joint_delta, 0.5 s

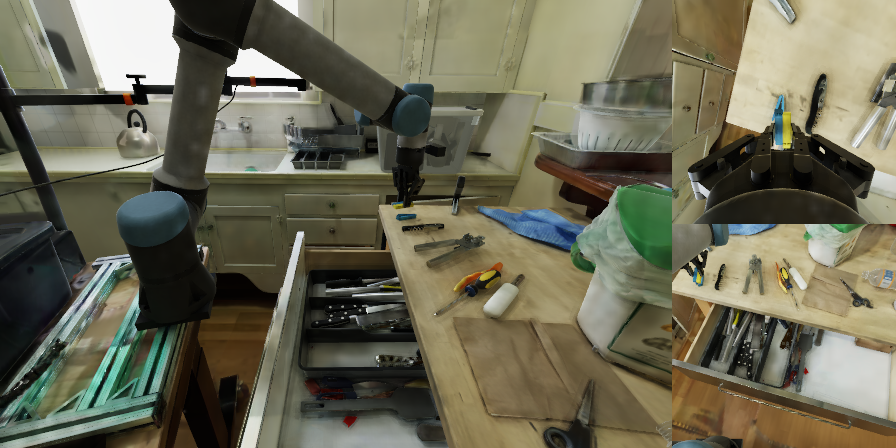R joints -181 -69 97 -118 -90 -5, 602 128 71, 0 0 -100, 8 -100 0, 24. Camera 212 -550 383, 23 85 -46, 97 -25 1

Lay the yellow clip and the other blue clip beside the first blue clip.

R553581449471500640476
